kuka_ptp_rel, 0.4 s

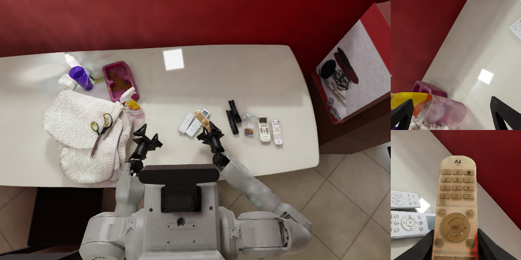R joints 9 -40 36 115 9 -21 -18, 491 -118 134, 94 27 -22, 34 -67 66, 44. L joints -30 12 -2 -126 -46 6 21, 452 177 176, 92 -28 -27, -38 -52 -77, 82. Camera 79 -27 1302, 31 -2 -95, -2 -100 1

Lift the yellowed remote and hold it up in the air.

R: PTP_REL {A1 -4.24, A2 -4.15, A3 4.53, A4 -0.82, A5 10.44, A6 4.90, A7 0.95}
R: GRIP(0.0)
L: PTP_REL {A1 1.65, A2 4.95, A3 -2.76, A4 2.76, A5 -3.48, A6 -10.94, A7 -5.05}
L: GRIP(73.6)
